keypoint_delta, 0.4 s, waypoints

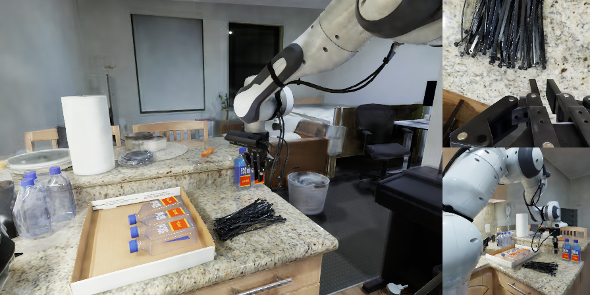R 128 321 813, 4 100 3, -69 0 73, 15. Camera 438, 0 25 97, 100 1 0

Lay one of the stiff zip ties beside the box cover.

R524515484507500500504500510
